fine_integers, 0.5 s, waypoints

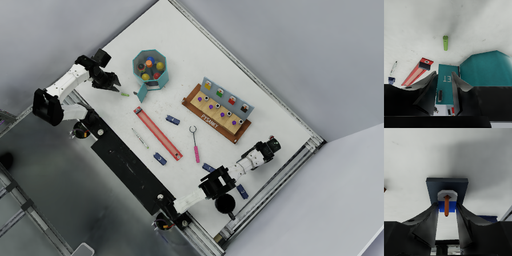R 414 -395 30, 2 0 -100, -15 -99 0, 29. L 208 308 103, 7 -12 -99, 84 55 -1, 27. Camera 116 -321 1487, 15 16 -98, 72 -70 0
41444,-39511,2973,-31294,2383,-295,2925,20784,30753,10295,14402,26576,-1051,2708

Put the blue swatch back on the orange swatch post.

41375,-39483,2408,-31281,2381,-184,0,21110,30391,6258,14445,26512,-1030,2682
